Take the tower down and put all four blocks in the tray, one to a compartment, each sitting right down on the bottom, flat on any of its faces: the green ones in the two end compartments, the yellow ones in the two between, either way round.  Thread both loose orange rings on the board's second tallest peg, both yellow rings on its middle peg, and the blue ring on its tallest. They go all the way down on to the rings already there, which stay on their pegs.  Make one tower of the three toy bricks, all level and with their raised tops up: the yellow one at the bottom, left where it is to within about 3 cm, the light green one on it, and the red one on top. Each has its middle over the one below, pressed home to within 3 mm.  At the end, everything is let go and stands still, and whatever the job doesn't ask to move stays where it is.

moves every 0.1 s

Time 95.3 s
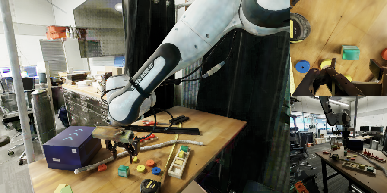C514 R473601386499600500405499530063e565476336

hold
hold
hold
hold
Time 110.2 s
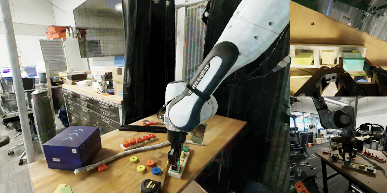C514 R527609386500600500456501410037e589466324

R501505499
R501503499
hold
hold
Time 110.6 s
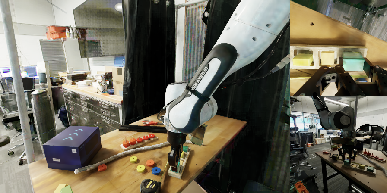C514 R527610386501600500456500410037e588466325

hold
R501501499500500501516
R501501499500500501516
R501501499500500501516
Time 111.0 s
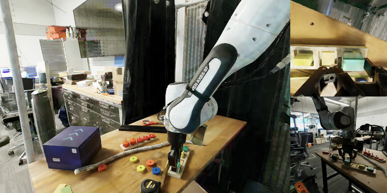C514 R527610386500600501456501410042e588466325

R501500499500500500511
hold
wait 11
R500496499
R501493498
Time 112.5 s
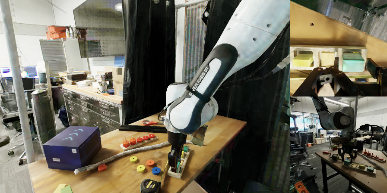C514 R527610386500600501456501410054e588466325

R501487498
R503483497
R492477497499499500500
R481473498498498499500
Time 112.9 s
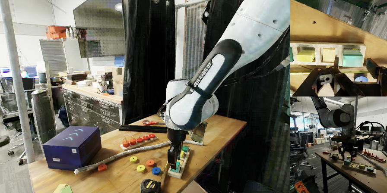C514 R526606386499600502456501410054e590465323

R467478499498494499500
R461485500498492499500
R461494500498492499500
R472502500497494498500
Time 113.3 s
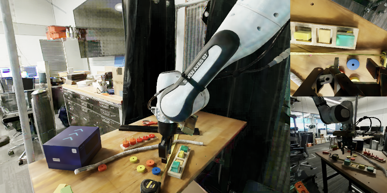C514 R516600386498600503462502407054e590465322

R478511501497495498500
R482516502497496497500
R484517502497497498500
R484516502498497498500
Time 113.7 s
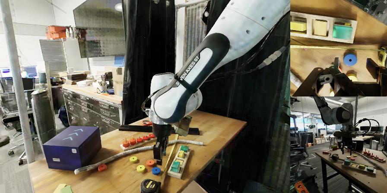C514 R512601386498600502465501406054e586466324

R485514503498498498500
R486513503
R486512503
R487512503499498499500
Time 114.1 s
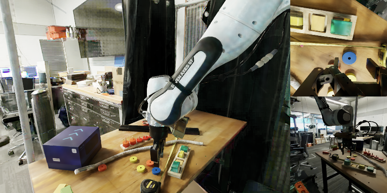C514 R509604386499600500466500406054e583467327

R487512503
R489511503
R491509504
R493508504
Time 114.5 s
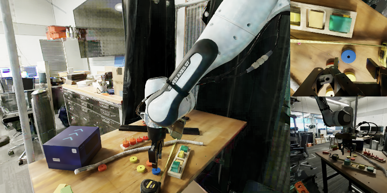C514 R507605386499600500467500406054e582468329

R494507504
R495506503
R495506503
R496506503
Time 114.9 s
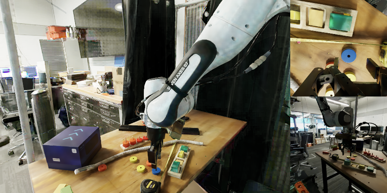C514 R507605386500600500467500406054e581468329

R497505502
R499503502
hold
R501499501
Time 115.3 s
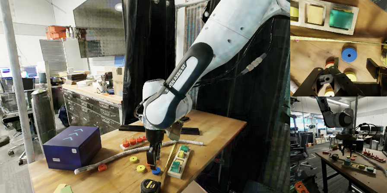C514 R506607386500600500468500405054e579469331

R501498501
R501498500
R501498500
R501499499
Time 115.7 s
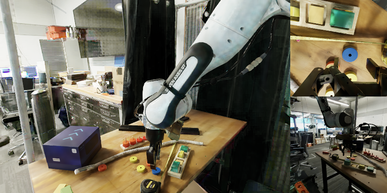C514 R506607387500600500468500405054e579469331

R501499499
R501499499
R501499499
R502499499
R502499499
R502499499
R502499499
R502499499
R502499499
R502499499
R502500499
R502500499
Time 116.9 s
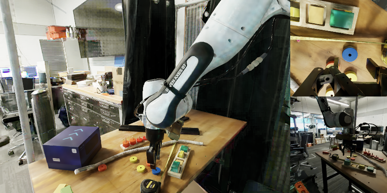C514 R506607387500600500467500406054e580469331

hold
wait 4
R499506501
R498512502
R498512502
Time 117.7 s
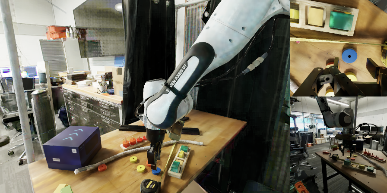C514 R506607386500600500467500405054e580469331

R497516503
R496518503
R496519504
R496519504
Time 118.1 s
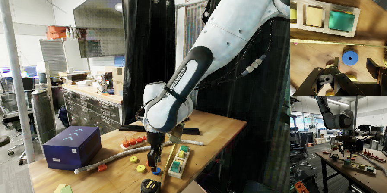C514 R506610386500600500468500405054e579469332

R496518504
R496517504
R497515503
R498513502
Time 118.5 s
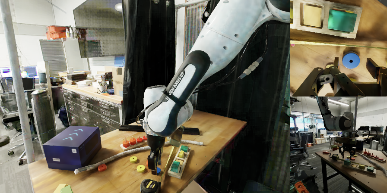C514 R506613386500600500468500405054e577470334

R498510502
R498508502
R498507503
R498506503
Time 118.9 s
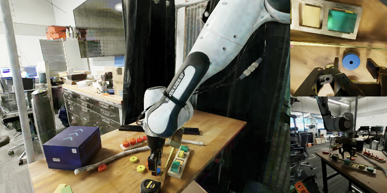C514 R506614386500600500468500405054e576470334

R498506503
R498505502
R498503502
R498501502
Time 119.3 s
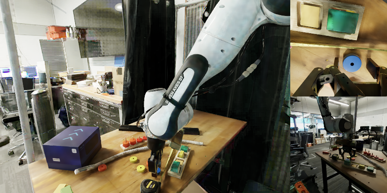C514 R507616386500600500467500405054e575471335

R498499502
R498498502
R498498501
hold
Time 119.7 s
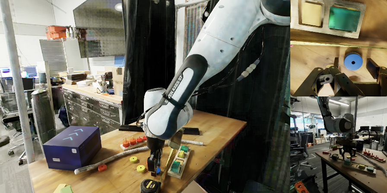C514 R506615387499600500467500406054e575471335

hold
hold
R501500498
hold
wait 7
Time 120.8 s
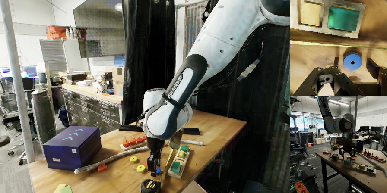C514 R506616387500600500467500405054e575471335

hold
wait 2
R500499500500500500460
R500499500500500500460
R500499500500500500460
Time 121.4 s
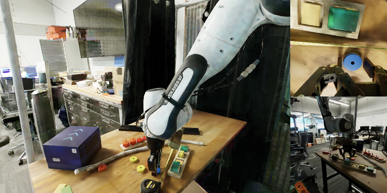C514 R506616387500600500467500405039e575471335

R500499500500500500460
R500500500500500500465
R500500500500500500465
R500500500500500500465
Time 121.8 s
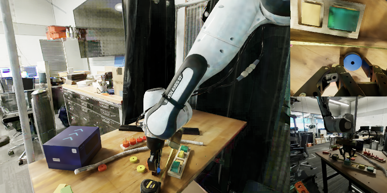C514 R506615387500600500467500405035e575471335

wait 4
R501496499
R502492499
R502484498
R502476498
R493460507501494501490
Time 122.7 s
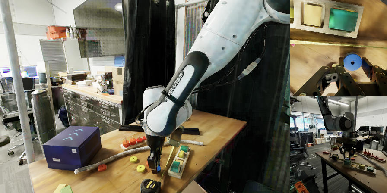C514 R506612387501600500468500405035e577470334

R485446516501489501490
R473443528500483501490
R465446536500480501490
R463463540499477501490
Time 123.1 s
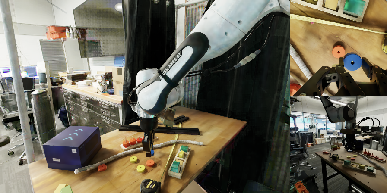C514 R499595394500600501481501402035e579469331

R463480541499474500490
R473496532498480500490
R472507534498480500490
R470511536498479500490
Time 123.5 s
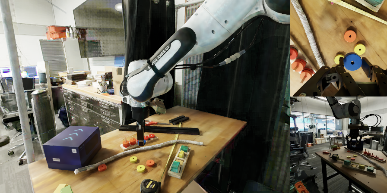C514 R491590402500600501501501400035e575471335

R470510535499480500490
R466508538499479500490
R464508540499478500490
R466508537499480500490
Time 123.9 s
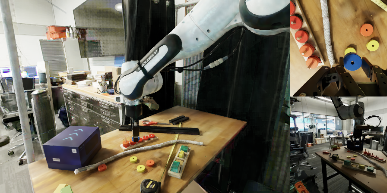C514 R484590411500600502520501402035e569476343

R464510538498478500490
R463511538498477501490
R467511533498480501490
R469513531498484501490
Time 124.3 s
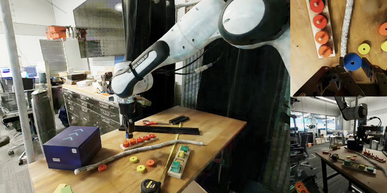C514 R476591420501600502538501408035e563483350

R473514528498488501490
R475513525498490502490
R477512522498492502490
R481511519498494502490
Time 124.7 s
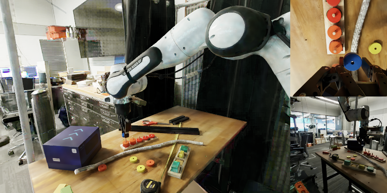C514 R471593426501600502545501411035e559489354

R483510516498495502490
R485509514498495502490
R487509513498495502490
R488509513498495502490
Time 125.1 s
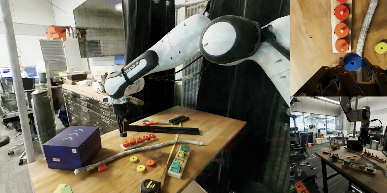C514 R468594429502600502547501412035e556493357

R488509513498495502490
R489509511498496502490
R491508508498496502490
R493507506498497502490
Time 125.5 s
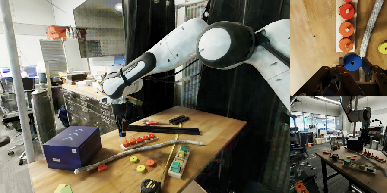C514 R466594431502600501549500413035e555495358

R495507505498497502490
R496506504498497502490
R496506504498498502490
R497506504
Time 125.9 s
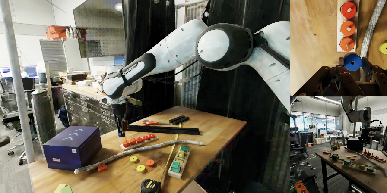C514 R465595431501600500550500413035e555496359

R498505503
R498503502
hold
R499499499
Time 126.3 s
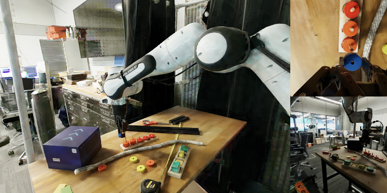C514 R465597432500600499551499414035e555498361

R499498498
R501498499
R501499499
R502499499
R502499499
R502499499
R502499499
R502499499
R502499499
R502499499
R502499499
R502499499
R502499499
R502499499
R502500499
R502500499
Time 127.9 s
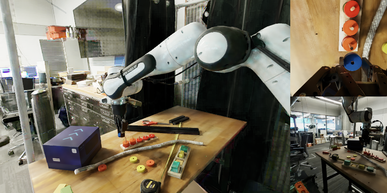C514 R465596432500600499551500414035e555497361

hold
hold
hold
hold
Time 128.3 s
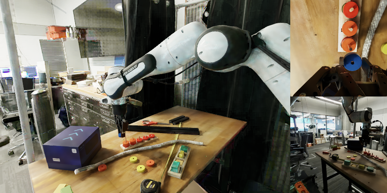C514 R465596432500600499551499414035e555497360

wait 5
R502501502
R504502503
R505502504
R506503504
R507503505
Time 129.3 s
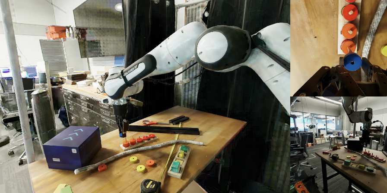C514 R467597432501600500550499413035e555497360

R506502504
R506502505
R507503505
R506503505
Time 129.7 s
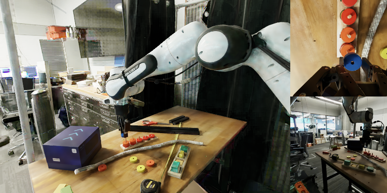C514 R469597433502600499549499413035e556496360

R504502505500498502490
R501502504501497503490
R499502504501497503490
R498502503501497503490
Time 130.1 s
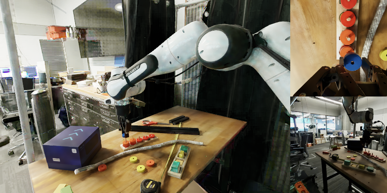C514 R470598433502600500549499413035e556496361

R498502503500497502490
R499502503500498502490
R499501503
R498502502
